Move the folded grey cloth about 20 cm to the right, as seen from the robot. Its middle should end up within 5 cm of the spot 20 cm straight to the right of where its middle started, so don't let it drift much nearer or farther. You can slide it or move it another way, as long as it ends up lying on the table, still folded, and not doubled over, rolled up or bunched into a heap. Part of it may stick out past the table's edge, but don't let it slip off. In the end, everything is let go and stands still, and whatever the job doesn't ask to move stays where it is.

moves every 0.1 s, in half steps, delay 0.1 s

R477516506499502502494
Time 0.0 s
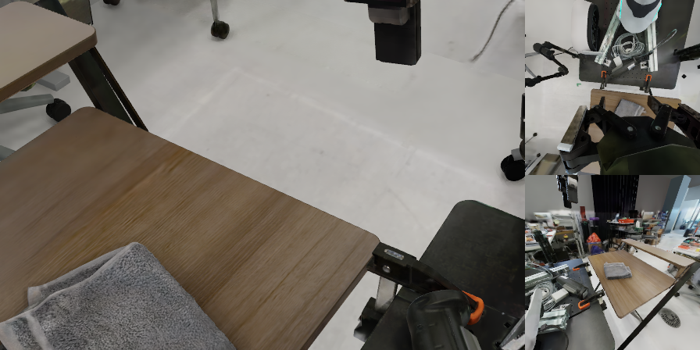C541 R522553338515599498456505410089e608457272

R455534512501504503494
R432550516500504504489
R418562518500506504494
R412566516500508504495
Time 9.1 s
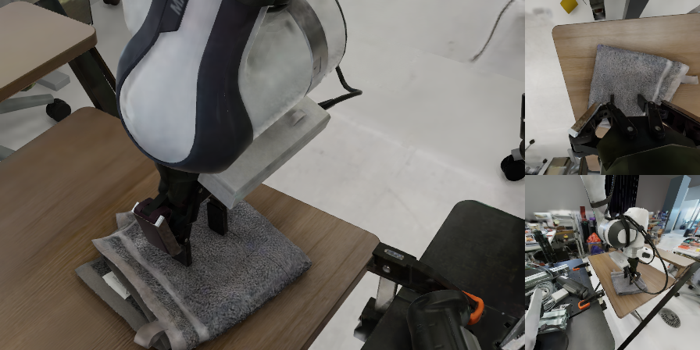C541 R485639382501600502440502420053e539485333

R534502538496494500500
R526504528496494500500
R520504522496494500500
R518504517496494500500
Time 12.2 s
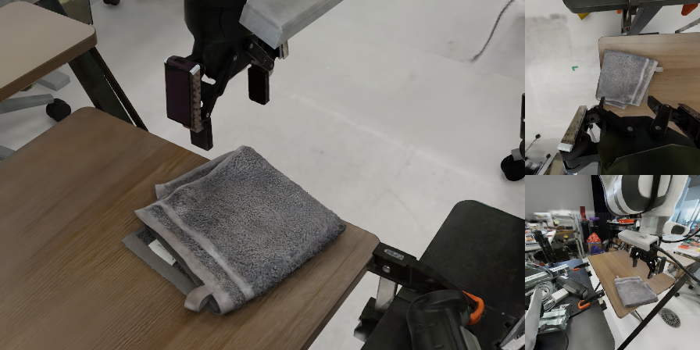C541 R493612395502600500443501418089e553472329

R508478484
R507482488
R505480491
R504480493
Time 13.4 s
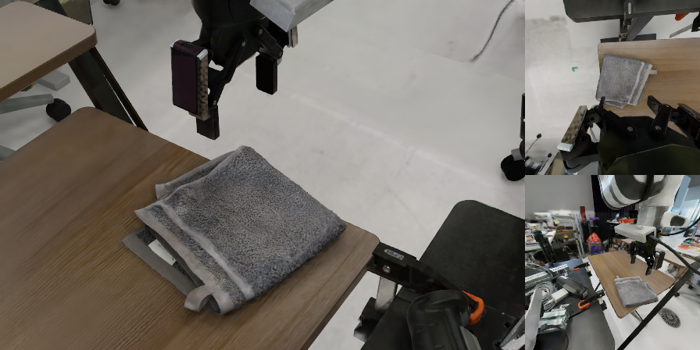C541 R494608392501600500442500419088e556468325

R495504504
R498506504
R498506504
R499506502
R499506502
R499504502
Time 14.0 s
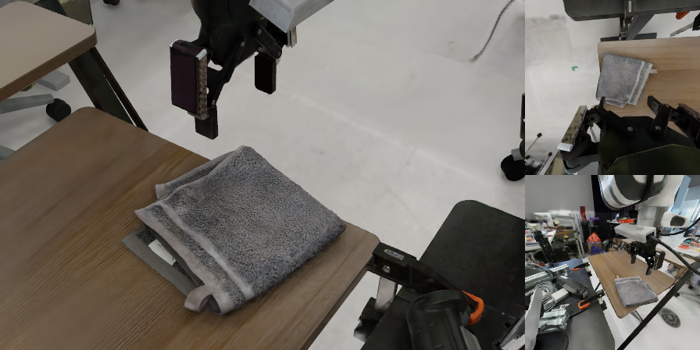C541 R494608392500600500442500419088e556468325

hold
hold
hold
hold
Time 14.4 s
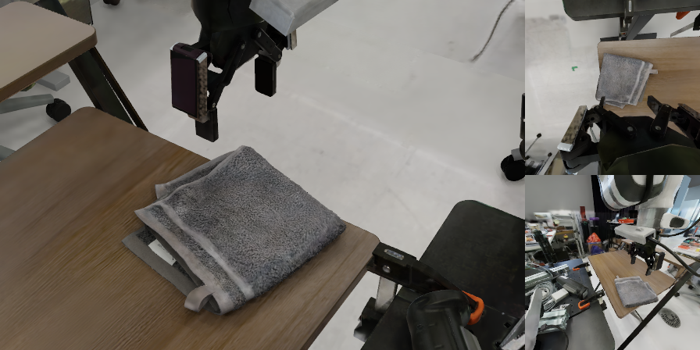C541 R494609392500600500442500419088e556468326

hold
hold
hold
hold
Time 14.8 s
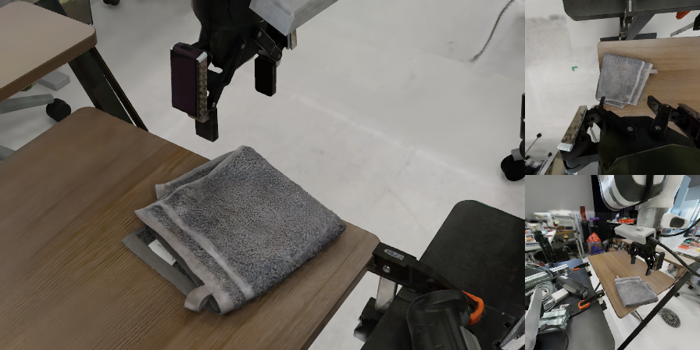C541 R494609392500600500442500419088e556468326

hold
hold
hold
hold
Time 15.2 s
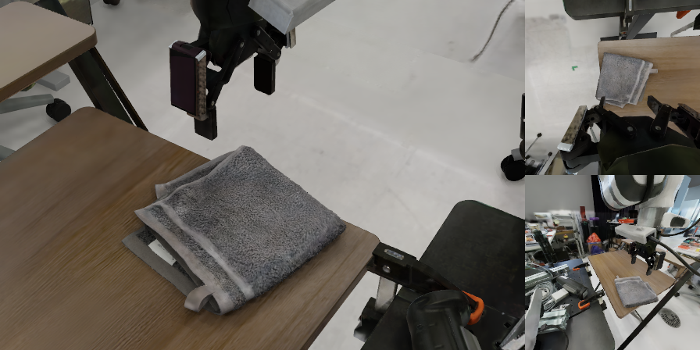C541 R494608393500600500442500419088e556468326

hold
hold
hold
hold
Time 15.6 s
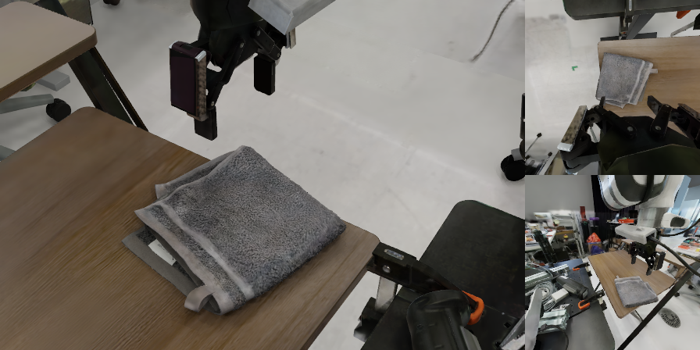C541 R494608393500600500442500419088e556468326

done
